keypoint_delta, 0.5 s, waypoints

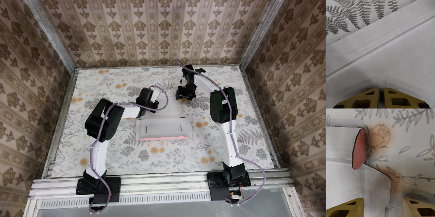R 123 917 621, -28 96 3, 96 27 7, 32. L -40 920 599, 34 70 63, 88 0 -47, 0. Camera 935, 1 86 52, 100 -1 0

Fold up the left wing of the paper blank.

R501496499489496506497501508 L496518492491515488491514488
